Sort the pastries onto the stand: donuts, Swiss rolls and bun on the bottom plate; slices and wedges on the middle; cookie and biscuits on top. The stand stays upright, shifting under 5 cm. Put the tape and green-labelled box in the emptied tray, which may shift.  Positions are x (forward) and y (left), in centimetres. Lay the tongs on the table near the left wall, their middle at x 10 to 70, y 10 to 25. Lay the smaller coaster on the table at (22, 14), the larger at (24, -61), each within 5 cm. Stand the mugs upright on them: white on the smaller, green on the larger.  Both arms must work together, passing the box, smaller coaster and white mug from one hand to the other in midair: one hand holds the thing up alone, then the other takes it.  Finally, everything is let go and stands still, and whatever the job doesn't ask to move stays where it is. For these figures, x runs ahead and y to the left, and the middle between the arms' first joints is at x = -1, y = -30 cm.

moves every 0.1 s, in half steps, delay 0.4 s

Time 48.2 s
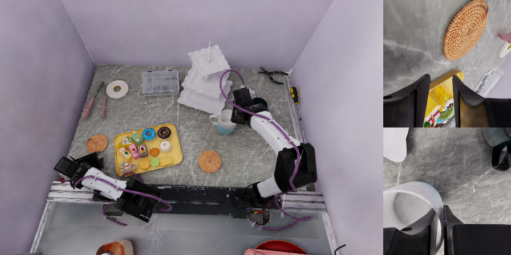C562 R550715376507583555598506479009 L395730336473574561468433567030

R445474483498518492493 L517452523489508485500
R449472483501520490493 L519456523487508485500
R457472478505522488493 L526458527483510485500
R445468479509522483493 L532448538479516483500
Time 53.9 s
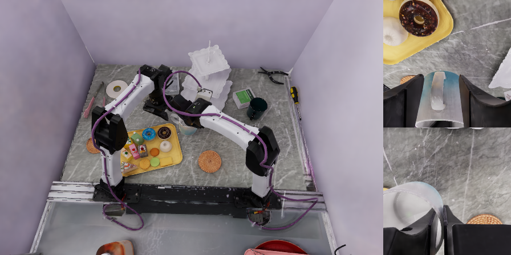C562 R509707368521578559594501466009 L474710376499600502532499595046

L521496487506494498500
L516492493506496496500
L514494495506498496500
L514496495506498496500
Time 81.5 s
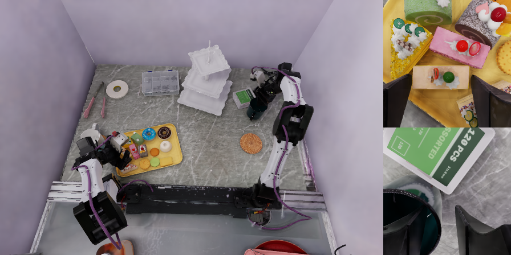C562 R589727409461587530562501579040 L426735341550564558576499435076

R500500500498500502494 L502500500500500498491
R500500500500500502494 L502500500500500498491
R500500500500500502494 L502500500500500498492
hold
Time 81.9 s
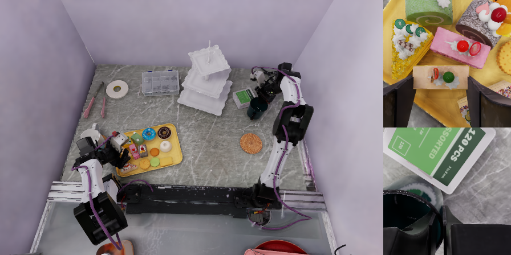C562 R589727409461587530562501579008 L426735341550564558576500435061

hold
L504498496498500498490
L506494494496500496490
L508484492
L508474492496500496490
R496490492496500502494 L504460494
R493482486492500502494 L500446500
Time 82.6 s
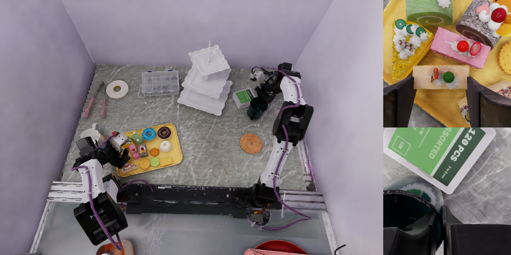C562 R589727409461587530562501579008 L426735341550564558576500435061

R495462488494500502494 L498440504
R498440496 L498442506504500500490
R500442506 L500456504
R501454510504500500494 L500466504
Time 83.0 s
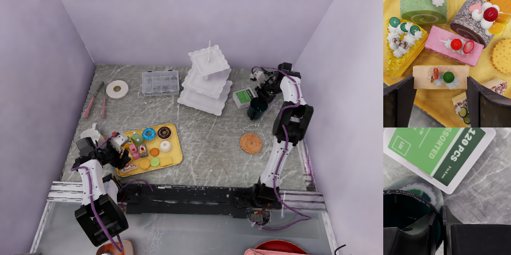C562 R589727408460587529562502579008 L427732339551564557576498435060

R500474506 L500472504502500500490
R500484502500500500494 L498472506
R500486506 L498472508
R500492508 L498476506
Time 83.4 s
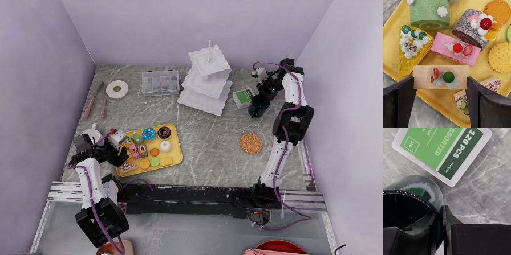C562 R589719409460587530562501579008 L426727340551564557576499435060

R500494508 L498478506
R500494508 L498478506
R500494508 L498478506
R501494510 L498482506
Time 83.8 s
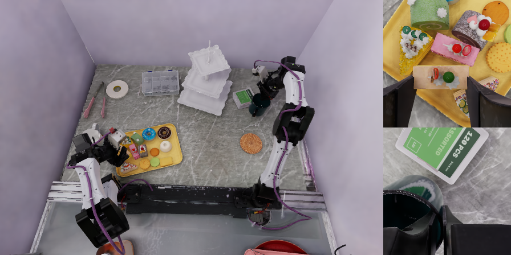C562 R589718408460587529562502579008 L426727340551564557576498435060

R500496508 L500490502
R500500506
R500506502
R500508500
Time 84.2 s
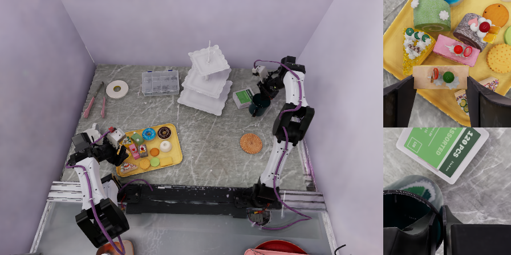C562 R589717408460587529562502579008 L426724341550564558576499435060

R500506500
hold
hold
hold
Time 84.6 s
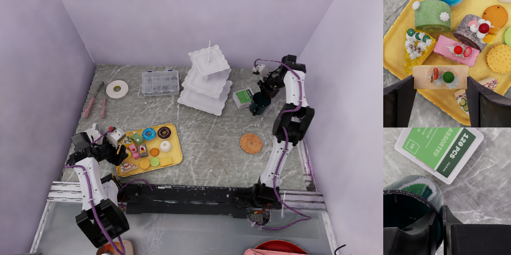C562 R589717409461587530562501579008 L426724341550564558576499435060

hold
R495494488504498500494 L491492511500498506490
R493488476506494500494 L481484519499494512490
R485484447506492500494 L482472535499494516490
R479468423508490500494 L483468549497494520490
R477448415512490499494 L483466559497494520490
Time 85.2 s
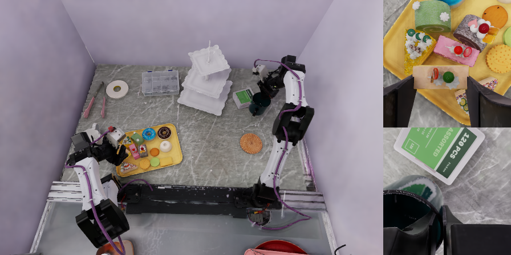C562 R589717409460587530562501579008 L426724341550564558576499435060

R477444419516490499494 L492468571499490518490
R475458419516490499494 L501470578501488516490
R475480413512490501494 L511470584503488516490
R480490433508492502494 L502472572507486514490
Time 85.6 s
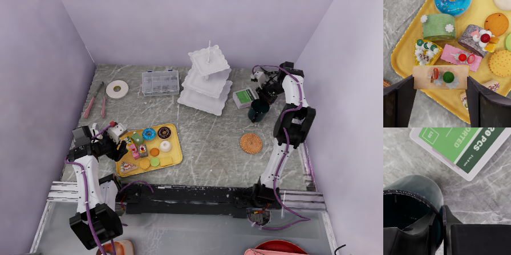C562 R587720398459588524559505581008 L427717346548566557573505432060

R480496435508492502494 L507474578509480512490
R480500433508492502494 L513480581506476508490
R475508415508492502494 L527478591506476508490
R480502429506494502494 L519480579508478506490
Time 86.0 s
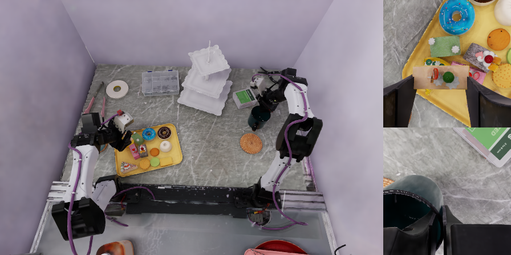C562 R583715385458587525556503583008 L432713355547570554571506430060

R483504447508494502494 L521478579512474505490
R488512461508496502494 L526478577514474503490
R485526455506496502494 L541476586516474501490
R488522459 L530478574514478501490
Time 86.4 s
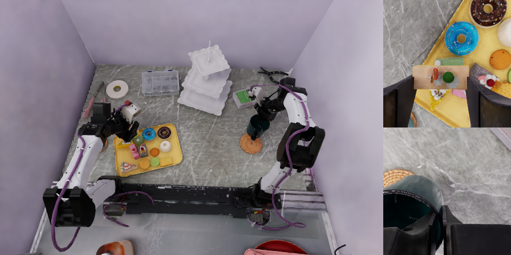C562 R580717374458587524553502585008 L439711363544572554573506432060

R491520475 L530474576518474499490
R495520488506498502494 L535470578522474499490
R496528492 L549466583524474497490
R495526490 L538470570522480499490
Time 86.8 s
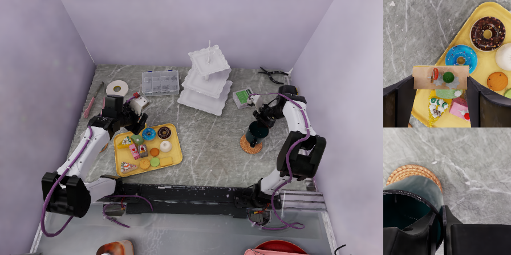C562 R579719368457587524552502586008 L446710371541571557577507436060

R493522488500500504494 L536466572524478497490
R493520486 L538458576528476494490
R493522484 L553454583532476494490
R493522482 L540460570528480494490
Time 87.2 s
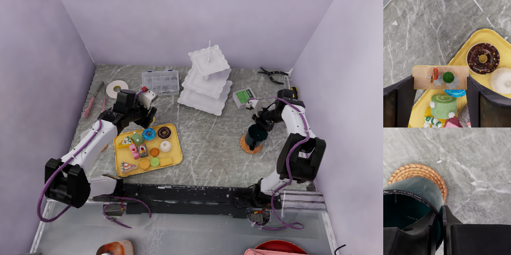C562 R578722367457587525551500586008 L455708377539568561580508440060

R493516484 L540458566528476492490
R493510488 L542454566529474490490
R495508488 L556448573533474488490
R495508486 L546456561527478490490
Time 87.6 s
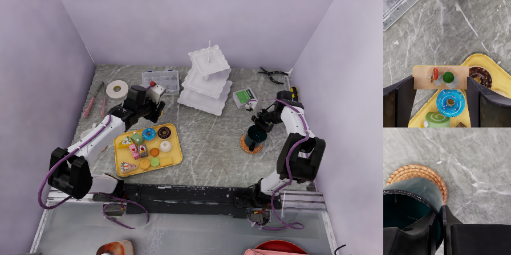C562 R578724366457587525551500586008 L464705384538563567582511444060

R493510486 L543454558527476486490
R493506488 L547450555529474484490
R496500494 L563444558531474480490
R500494500 L549454549527478484490
